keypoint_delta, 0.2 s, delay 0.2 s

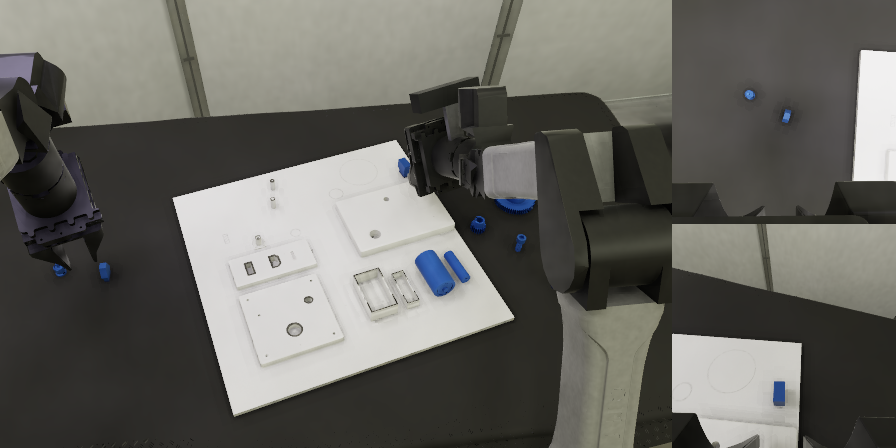R 129 667 686, -35 55 76, 91 1 42, 37. L -303 569 454, -14 94 32, 91 0 42, 26. Camera 711, -1 75 66, 100 1 0

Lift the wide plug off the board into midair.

R497498502501498503493497501 L500500500496499498504499502
